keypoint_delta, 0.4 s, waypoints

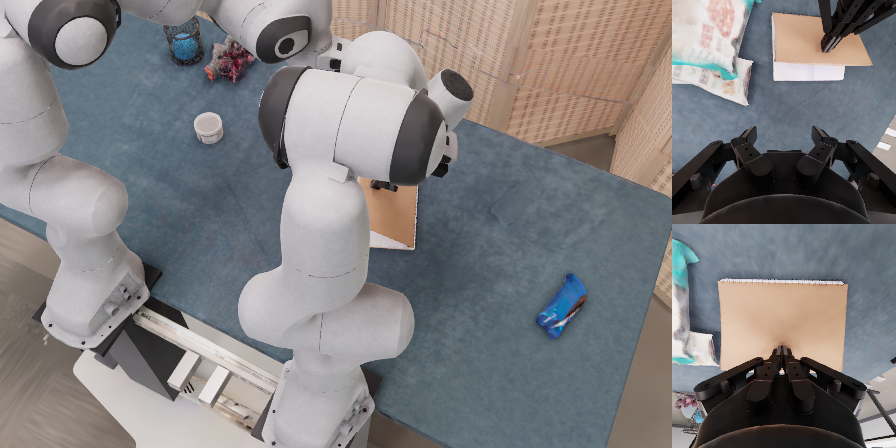R 86 1180 813, -36 93 4, -9 1 -100, 1. L -55 1116 927, -1 99 -14, -10 -14 -98, 85. Camera 1271, 0 86 52, 100 0 0

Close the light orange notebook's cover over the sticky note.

R480527501512504494512504503 L501500500501500503501499494
